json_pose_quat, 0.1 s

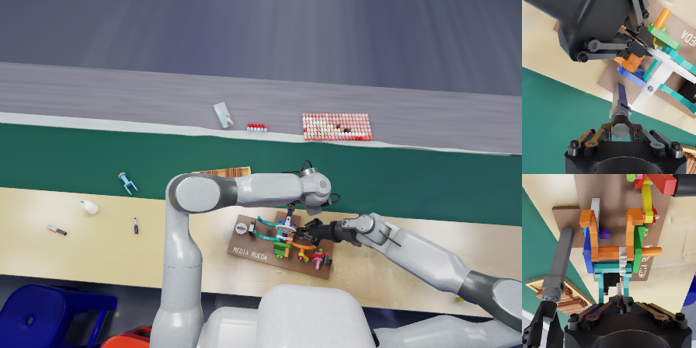R 367 -71 195, 13 70 -70, -98 18 -1, 5. L 475 -66 210, 19 8 -98, -39 92 0, 26. Camera 69 37 1256, 44 2 -90, 8 -100 1
{"right": {"position": [0.367, -0.071, 0.195], "rotation": [0.300, -0.590, 0.708, 0.246], "gripper": 0.005}, "left": {"position": [0.475, -0.066, 0.210], "rotation": [0.100, -0.200, 0.974, 0.020], "gripper": 0.026}}

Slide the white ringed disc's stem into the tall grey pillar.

{"right": {"position": [0.388, -0.075, 0.155], "rotation": [0.292, -0.592, 0.711, 0.243], "gripper": 0.000}, "left": {"rotation": [0.100, -0.200, 0.975, 0.020], "gripper": 0.000}}
